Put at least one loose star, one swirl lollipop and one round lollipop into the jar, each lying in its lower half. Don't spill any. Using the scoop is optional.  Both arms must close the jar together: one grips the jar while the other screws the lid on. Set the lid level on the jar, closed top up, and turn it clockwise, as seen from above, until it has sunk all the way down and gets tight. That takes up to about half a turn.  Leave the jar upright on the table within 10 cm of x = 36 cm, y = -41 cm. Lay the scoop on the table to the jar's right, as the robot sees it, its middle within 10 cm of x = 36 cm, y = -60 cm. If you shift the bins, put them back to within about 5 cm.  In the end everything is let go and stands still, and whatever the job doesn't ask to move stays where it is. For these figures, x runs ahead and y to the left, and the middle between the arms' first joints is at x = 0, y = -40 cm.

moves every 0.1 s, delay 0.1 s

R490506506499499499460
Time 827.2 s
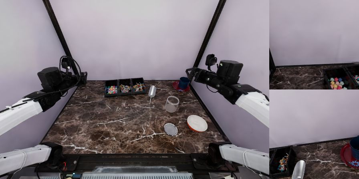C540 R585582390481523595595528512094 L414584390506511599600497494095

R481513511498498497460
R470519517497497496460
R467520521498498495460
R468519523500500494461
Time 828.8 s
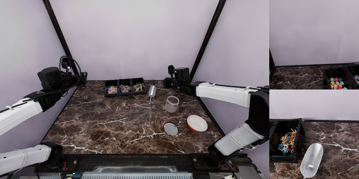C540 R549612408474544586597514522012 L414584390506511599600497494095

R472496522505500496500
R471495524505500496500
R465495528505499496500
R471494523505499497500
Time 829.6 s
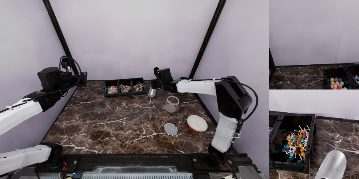C540 R529622421473549583596507528012 L414584390506511599600497494095

R472505519501499495500
R472505519501499494500
R466505523501498494500
R471505518501499494500
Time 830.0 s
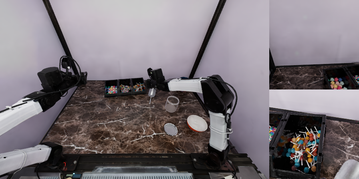C540 R522627425472551581595504530012 L414584390506511599600497494095

R472510517500498493500
R473511519500499493500
R468511524500498493500
R474509518500499494500
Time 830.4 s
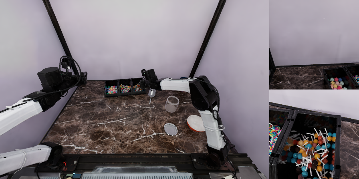C540 R513633431472554579595501533012 L414584390506511599600497494095

R480513518499498493500
R486513518499498493500
R487510523500498494500
R489511521500498494500
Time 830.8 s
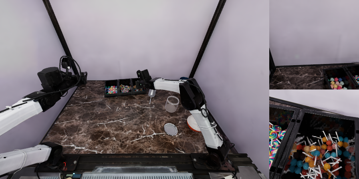C540 R506639437472557577594498535012 L414584390506511599600497494095

R494508515500499495500
R496505512500499496500
R498501511500499497500
R498497513501499497500
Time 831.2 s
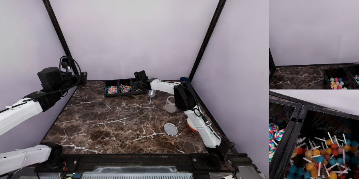C540 R503645441474560575593495536012 L414584390506511599600497494095

R499498512501498497500
R499499511501498497500
R499501510
R499500510
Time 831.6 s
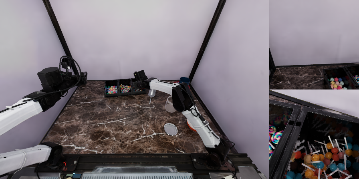C540 R502646443474561575593493537012 L414584390506511599600497494095

R499498508
R499496506
R499492506
R499490505
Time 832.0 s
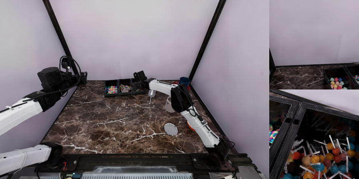C540 R502649444475562574592493538012 L414584390506511599600497494095

R499490505
R499490505
R499491505
R499491504
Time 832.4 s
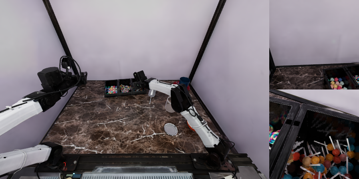C540 R502648445474562574592492538012 L414584390506511599600497494095

R501495503
hold
hold
hold
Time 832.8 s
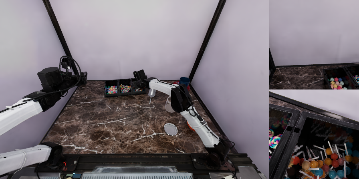C540 R502646446474560575592492538012 L414584390506511599600497494095

hold
hold
R500504500499500499500
R501507500
R502509500498500499500
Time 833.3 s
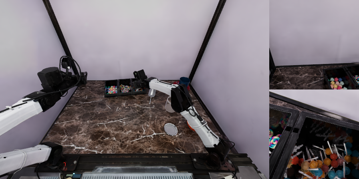C540 R502647446474561575592492538012 L414584390506511599600497494095

R504511499497501498500
R504512499497501498500
R505512499
R504509499
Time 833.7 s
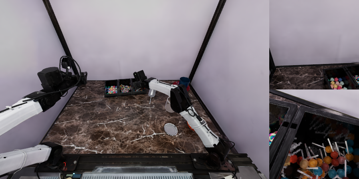C540 R502649446475562574592491538012 L414584390506511599600497494095

R503506499
R503506499
R502506499
R502506499
R502506499
R502506499
R502505499
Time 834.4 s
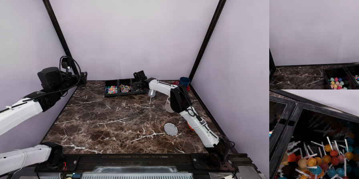C540 R503650446476563574592491538012 L414584390506511599600497494095

R502502500
R501498500
R500495501
R499494501
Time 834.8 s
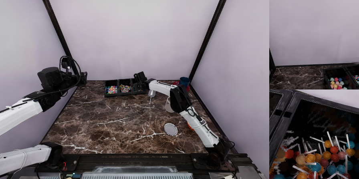C540 R503653446476564573592490538012 L414584390506511599600497494095

R499493501
R499493501
R499493501
R499493501
R499493501
R499494501
R499494501
R500494501
R500494501
R500494501
R499494501
R499494501
R500494501
R500495501
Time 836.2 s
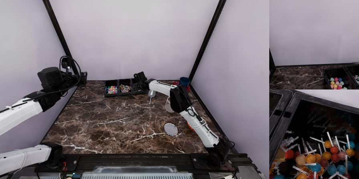C540 R503652446476564573592490538012 L414584390506511599600497494095

R500497500
R500497500
R500499500
R500502500
R500504500499500500500
R500506500
R500507500
R500508499
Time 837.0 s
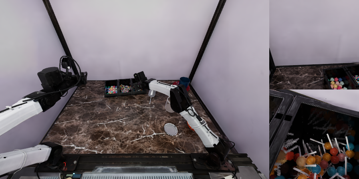C540 R503652446476563574592491538012 L414584390506511599600497494095

R499508499
R500508499
R500508499
R500509499
R500509498
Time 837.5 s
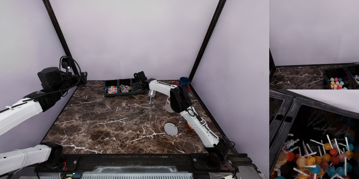C540 R503651446476563574592491538012 L414584390506511599600497494095

R500509498
R500509498
R500509499
R500509499
R500509499
R500509499
R500508499
R501508499
R500508499
R500507499
R500505499
R500502499
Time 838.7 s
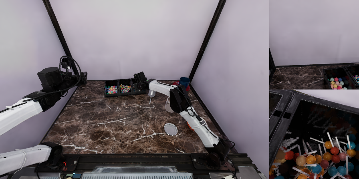C540 R503653446476564573592491538012 L414584390506511599600497494095

hold
R500502499
R501504499499500499500
R500504499
R500504499
R501503499
R501503500
R501503500
R501503499
R501503499
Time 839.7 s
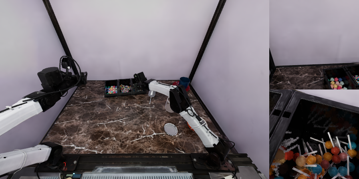C540 R503653446476564573592491538012 L414584390506511599600497494095

R501503498
R501503498
R501503498
R501503499
R502503499
R502503499
R501503499
